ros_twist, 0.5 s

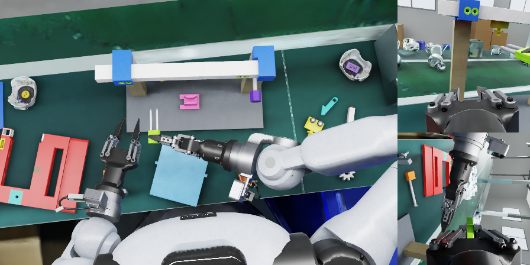R 293 80 247, 35 89 -28, 3 28 96, 12. L 352 138 164, 92 -31 -24, -29 -95 14, 34. Camera 120 -3 1273, 17 -2 -99, -11 -99 0

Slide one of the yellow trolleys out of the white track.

right_twist: {linear: {x: -0.033, y: -0.184, z: -0.145}, angular: {x: -0.61, y: 0.09, z: -0.02}}
right_gripper: {position: 0.000}
left_twist: {linear: {x: 0.045, y: -0.063, z: 0.101}, angular: {x: -0.14, y: -0.49, z: -0.55}}
left_gripper: {position: 0.034}
